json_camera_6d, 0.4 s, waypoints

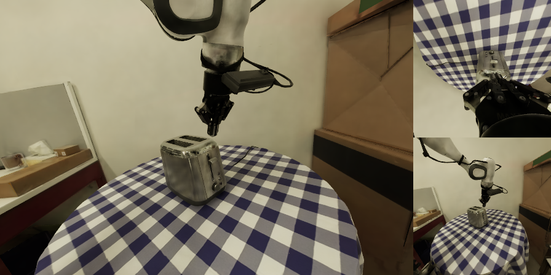R 17 -17 430, -8 85 52, -74 30 -61, 7. Camera 336, -14 -95 -27
{"arm": {"position": [0.017, -0.017, 0.430], "rotation": [0.673, 0.428, -0.603, -0.736, 0.298, -0.608], "gripper": 0.007}}

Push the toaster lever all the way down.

{"arm": {"position": [0.019, 0.026, 0.436], "rotation": [0.674, 0.458, -0.579, -0.728, 0.284, -0.624], "gripper": 0.000}}
